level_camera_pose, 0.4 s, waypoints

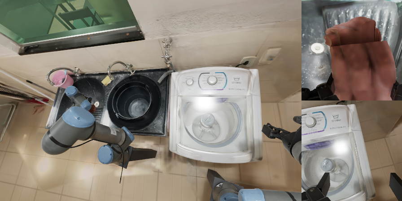R 318 682 82, 14 87 48, 95 2 -31, 87. L -879 1011 347, -38 92 -11, -10 -16 -98, 72. Camera 1120, -26 91 32, 96 28 0
R580671271514587548595502469087 L280753337462592489490484402072

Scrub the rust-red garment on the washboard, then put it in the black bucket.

R580671271513587548595502469088 L260764323464591478492474404033
